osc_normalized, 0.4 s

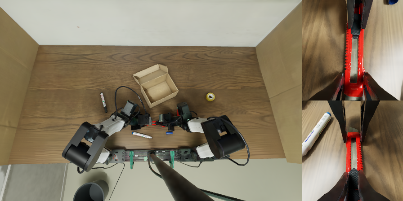R 187 -43 24, 0 85 -52, 100 -1 -1, 12. L 189 38 14, -1 -63 -77, -100 -1 2, 23. Camera 38 33 903, 32 -4 -95, -1 -100 3

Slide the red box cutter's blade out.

[0.003, 0.046, 0.000, 0.000, 0.000, 0.000, 1.00, 0.000, 0.000, 0.000, 0.000, 0.000, 0.000, 1.00]
